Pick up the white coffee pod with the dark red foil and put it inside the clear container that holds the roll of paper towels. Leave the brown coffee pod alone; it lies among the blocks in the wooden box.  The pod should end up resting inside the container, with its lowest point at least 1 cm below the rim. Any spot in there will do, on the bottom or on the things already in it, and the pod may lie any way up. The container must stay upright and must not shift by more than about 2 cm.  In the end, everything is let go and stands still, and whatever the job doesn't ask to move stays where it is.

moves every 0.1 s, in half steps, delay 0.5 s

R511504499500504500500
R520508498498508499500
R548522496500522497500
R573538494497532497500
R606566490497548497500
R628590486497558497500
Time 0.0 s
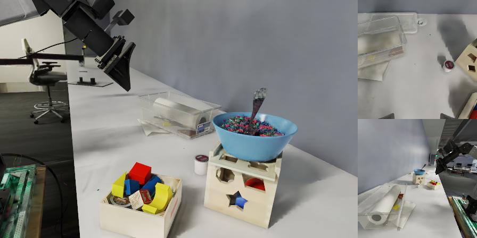C519 R459535409565568534545502411074

R637608478497566495500
R641608471498570490500
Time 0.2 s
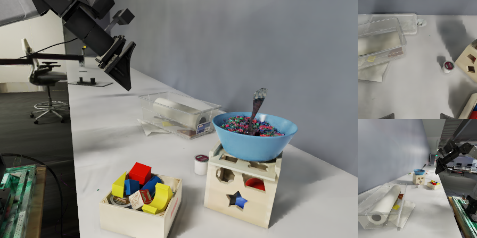C519 R460534409567567533544501410074

R638608462500568484500
R636610458501566480500
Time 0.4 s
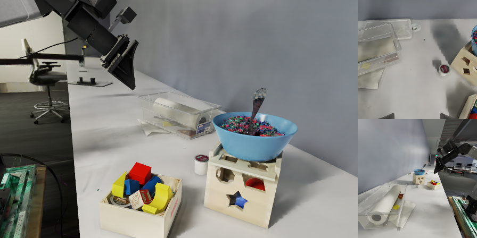C519 R465534409571564529537501407074

R615608459503554481500
R597600464502542486500
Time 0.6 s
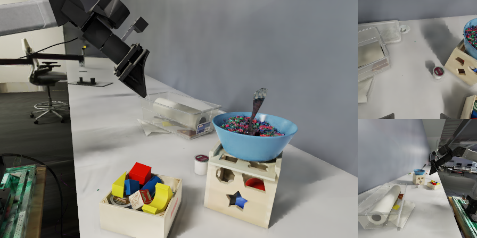C519 R474541409574564519525500403074

R567578474502528489500
R548558483501518493500
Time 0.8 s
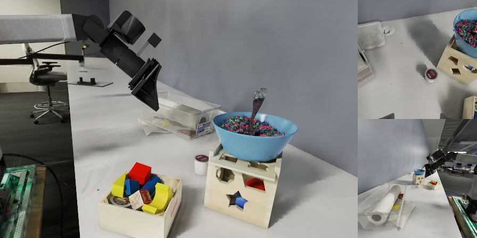C519 R484549407577563506509498400074

R526540488501510496500
R515534492
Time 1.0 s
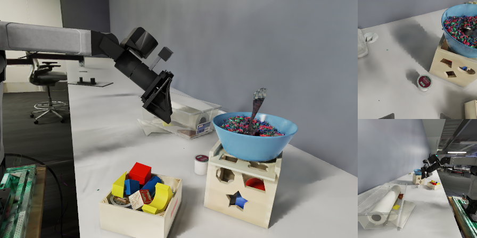C519 R494557405580560494494498400074

R507536492499504504500
R501540490496504507500
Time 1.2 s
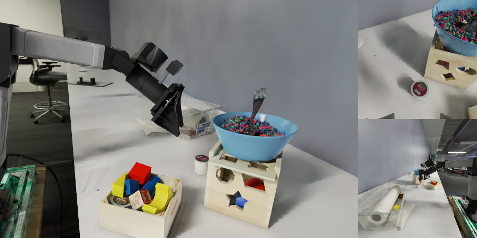C519 R500564402581558486484498401074

R498542490495504509500
R498544490495504509500
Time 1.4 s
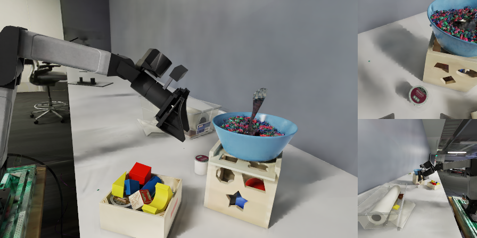C519 R504566401582555484481500402074

R498542490497502510500
R498532493498502509500
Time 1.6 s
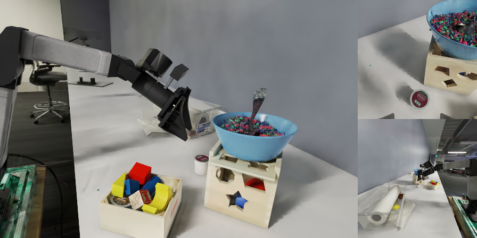C519 R505565402583553484480502402074

R498516496
R497504500
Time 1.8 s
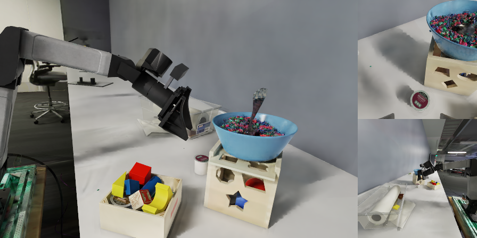C519 R505565401584553484480502402074

R496498502
R496498502
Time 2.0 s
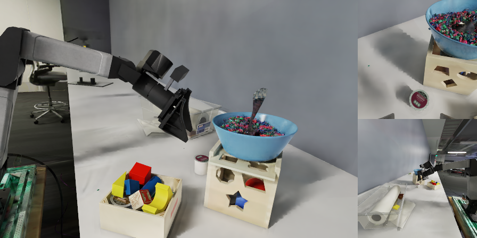C519 R505567401583553483479501402074

R496498502
R496498502
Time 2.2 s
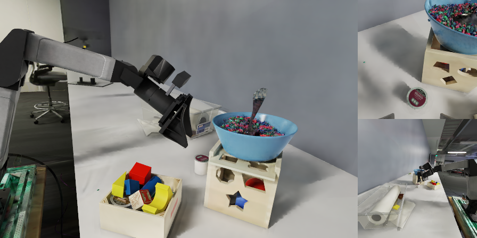C519 R505570400581555481478499402074

R496498502
R497498503
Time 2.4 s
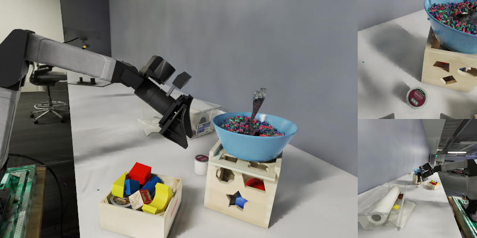C519 R505570400581555481478500402074

R499496502
R499496502
R502496501
R506502502
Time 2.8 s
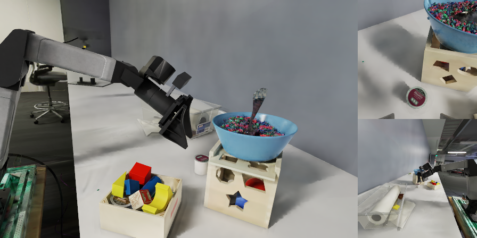C519 R505570400581556481478499403074

R511510499
R527528497
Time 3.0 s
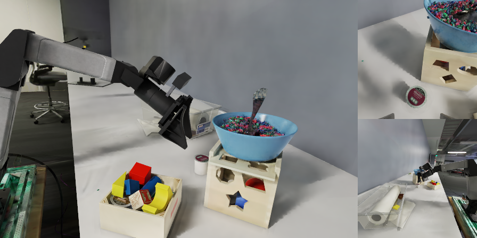C519 R505571400581556481478499403074

R542548497
R555560494
R559560493
R552542495501496496500
R549518498502496491500
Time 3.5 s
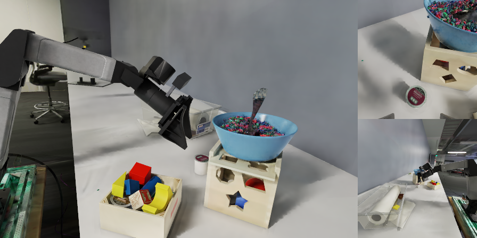C519 R505571400581556481478499403074

R546500502502496489500
R541494504503496487500
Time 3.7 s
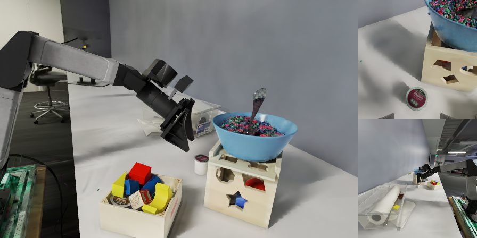C519 R507574399580557481477499403074

R536490504502496489500
R530488505502496491500
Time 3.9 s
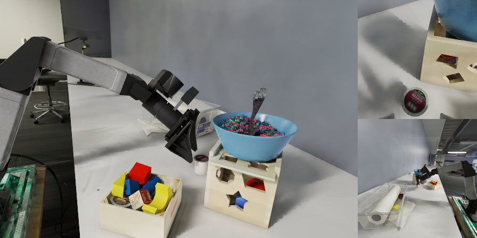C519 R510582398578559480476497403074

R526490504501498493500
R523490504501498493500
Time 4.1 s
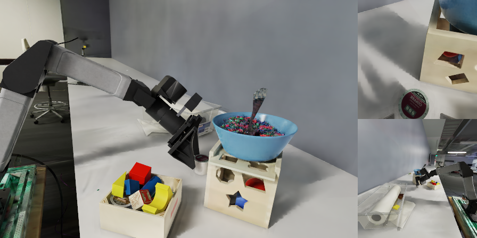C519 R512585397578560480477497403074

R520492501501498493500
R520494501501498493500
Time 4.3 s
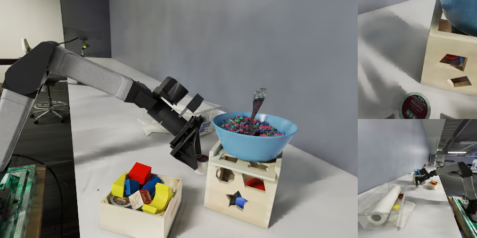C519 R513585397579558480477498403074

R517494502
R513494500
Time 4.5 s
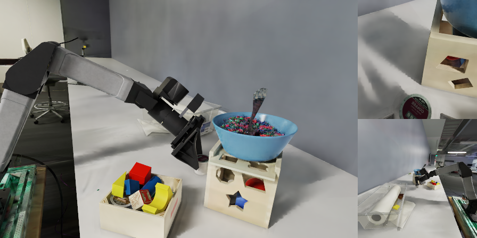C519 R514585397579558481477498403074

R507494501
R503496503
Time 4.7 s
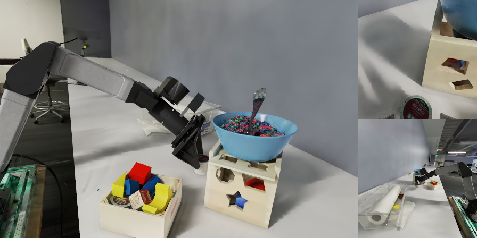C519 R514584398579558481477499403074

hold
hold
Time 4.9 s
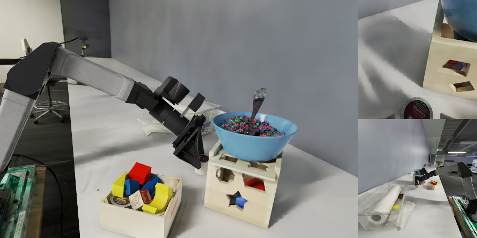C519 R516584398580556481478499403074

hold
hold
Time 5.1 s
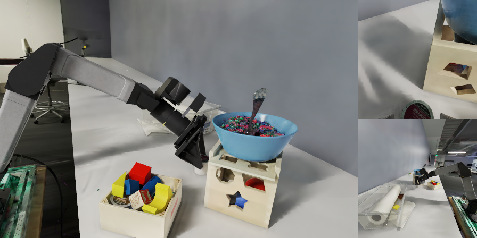C519 R516584398581556481478499402074

hold
hold
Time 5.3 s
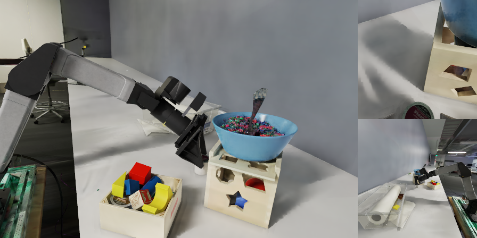C519 R517583398581555482478500402074

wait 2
R497502500499500502460
R497502500499500502460
R497502500499500502460
R498502499499500502460
R497502497499500502460
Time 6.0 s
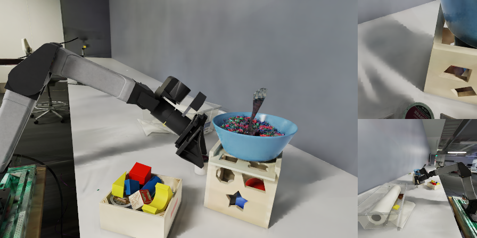C519 R517583398581555482478500402074

R497502497499500502460
R497490503
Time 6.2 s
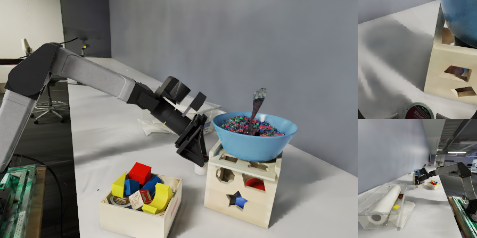C519 R517583398581555482478500402054

R496476507
R488444526500492503490
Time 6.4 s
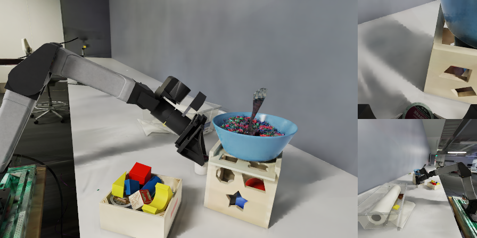C519 R517583398582555482478500402046

R479416546500484503490
R454398582499466507490
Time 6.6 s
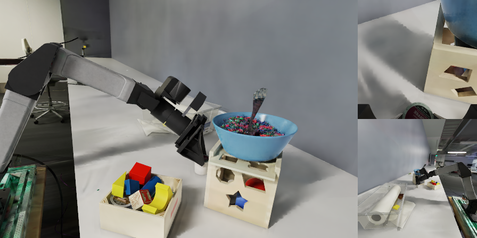C519 R517583398581555482478500402046

R429390610499450510490
R406394619498438511490
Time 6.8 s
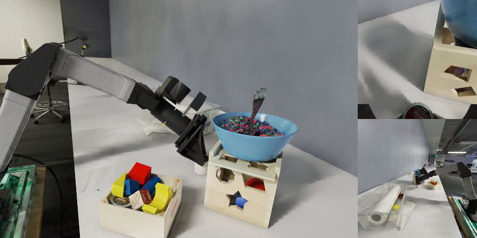C519 R517583398581555482478500402046

R393394616499434510490
R386402605499432507490
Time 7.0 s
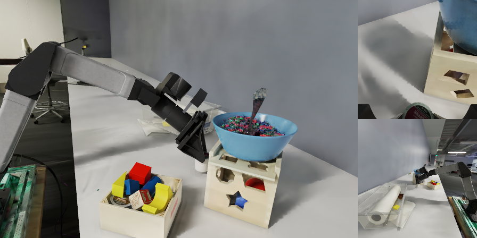C519 R517578399581556483479499402046

R387412598499432507490
R384424593499430507490
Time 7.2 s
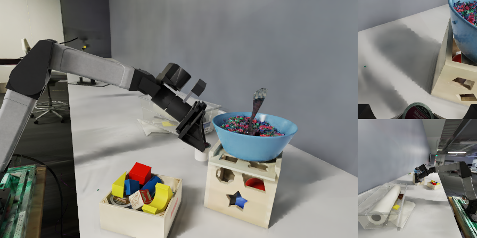C519 R515572408581557491490499401046

R381428590500430506490
R377434582502430504490
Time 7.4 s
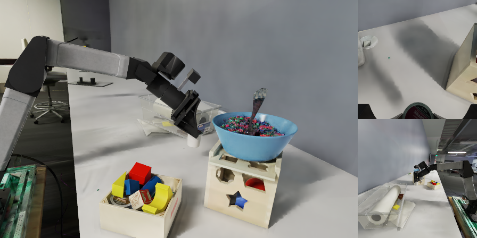C519 R510568416580560501502498400046

R377432576503430500490
R389434563504438498490
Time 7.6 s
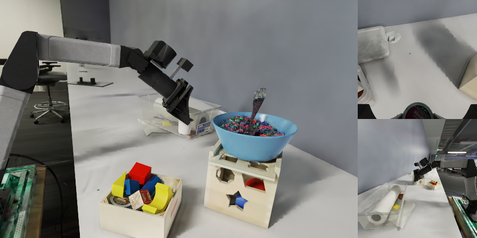C519 R502561424578561514519498402046

R402438550505446497490
R425446533505460497490
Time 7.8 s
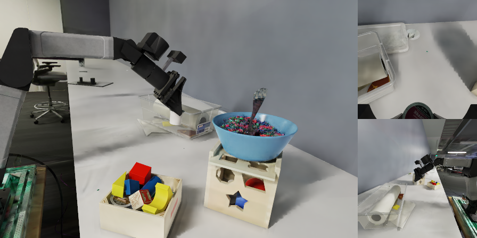C519 R493557434571564529539498408046

R443454520505472497490
R462460507507482495490
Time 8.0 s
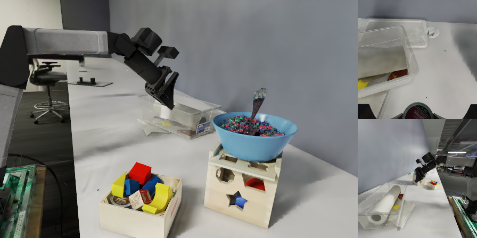C519 R487555439566565538550499414046

R473462501505490494490
R476462498505494494490
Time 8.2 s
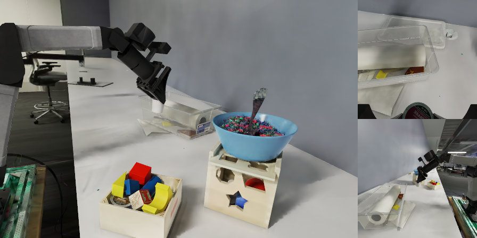C519 R479552444559565548563500422046

R479464497505496494490
R479466497505496494490
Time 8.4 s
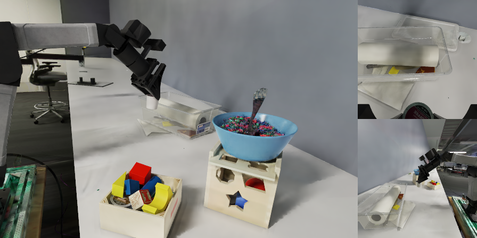C519 R474550448553565554571501430046

R480466496505496494490
R483470496504496495490
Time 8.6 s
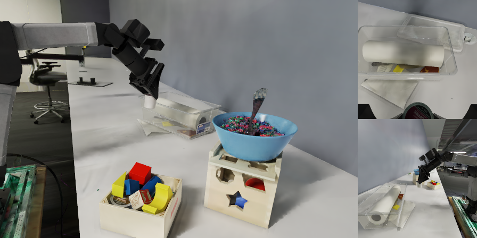C519 R473550448551566555573501431046

R489486498
R496504499
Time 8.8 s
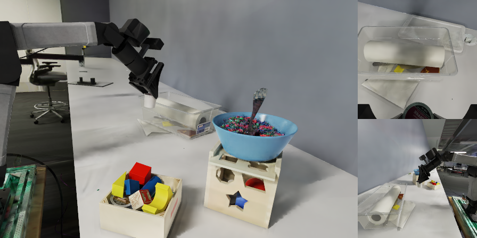C519 R473550448551565556573501432046

R500516500
R502516501
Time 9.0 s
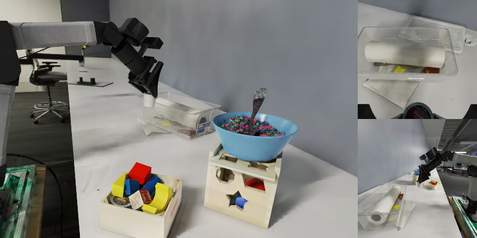C519 R472547448552564557574500432046

R503514503
R503512503
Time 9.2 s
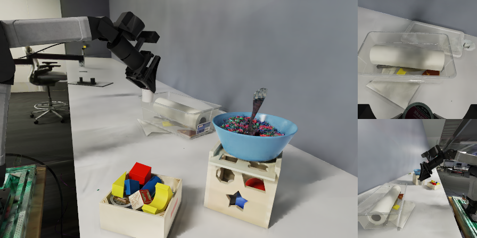C519 R471543448553561559574500433046

R503512503
R503512503
